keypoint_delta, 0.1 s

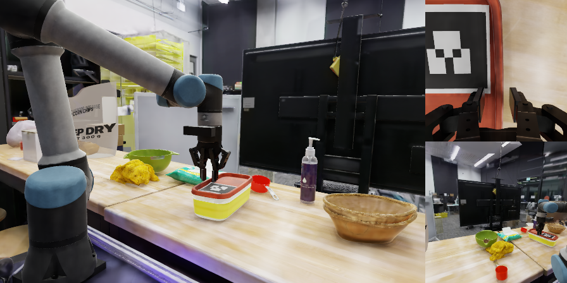R -8 217 854, 0 100 0, -89 0 45, 29. Camera 308, 0 13 99, 100 -2 0

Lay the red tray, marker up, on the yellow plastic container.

R500474500514500493486500507
